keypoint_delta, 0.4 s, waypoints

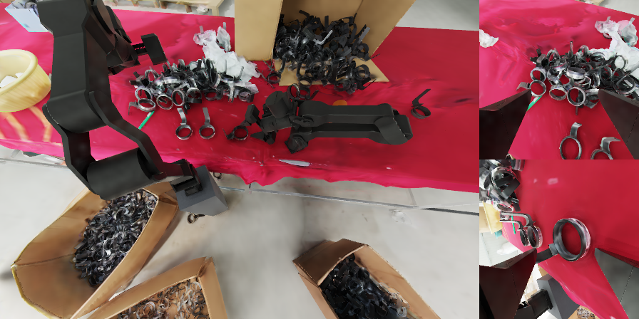R 35 498 357, -75 63 20, 61 78 -16, 75. L -320 277 452, -28 66 70, 93 0 38, 86. Camera 546, 0 92 40, 100 0 0

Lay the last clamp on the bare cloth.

R513486497498499502505505501 L500500500500500500500500500
